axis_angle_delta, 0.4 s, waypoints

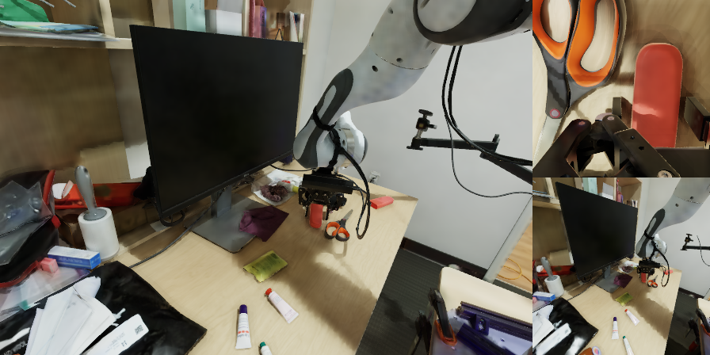R 494 -318 13, 0 -1 -100, 92 40 0, 60. Camera 248 398 507, 47 -76 -45, -82 -56 8

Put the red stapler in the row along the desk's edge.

position: 0.0 0.1 0.0; rotation: 0.83 0.56 0.01 0.5; gripper: 0.2
